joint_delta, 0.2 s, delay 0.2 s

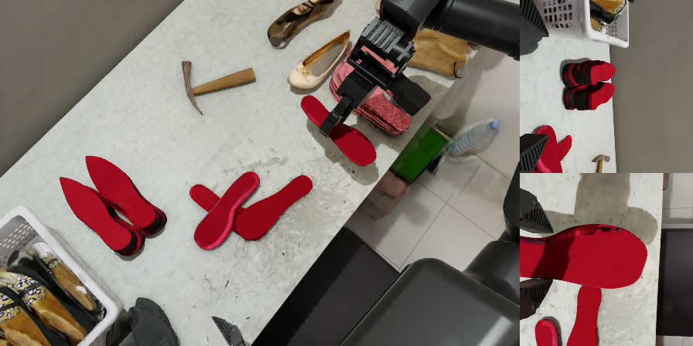R joints -52 -77 58 -93 28 -74 53, 342 -314 129, 1 31 -95, -2 95 31, 57. L joints 72 8 10 -142 10 -8 -7, 261 232 145, 94 -15 -29, -15 -99 2, 108. Camera 235 46 958, 18 -18 -97, -72 -69 0

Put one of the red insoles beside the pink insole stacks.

R507542532487572544582484
